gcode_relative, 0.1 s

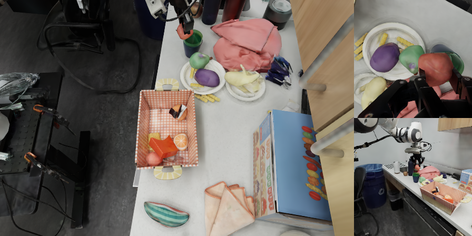R 741 208 198, 16 8 -98, -26 97 4, 38. Camera 654 -410 749, 6 45 -89, 100 -8 2

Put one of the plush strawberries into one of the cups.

G91 G1 X3.0 Y6.7 Z0.0 A0.2 B0.0 C0.4 S0.2
